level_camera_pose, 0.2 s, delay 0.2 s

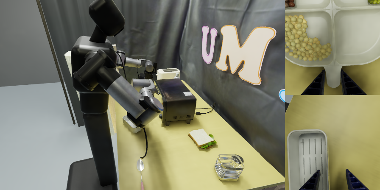R -51 649 850, -22 93 30, 80 0 60, 41. L 40 703 1256, -8 99 7, 65 0 76, 26. Camera 728, 0 50 87, 100 1 0
R487662462478593530580500560041 L510676564492599507565500576026

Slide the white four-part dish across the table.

R487661459478593530580500560042 L510676564492599507565500576000
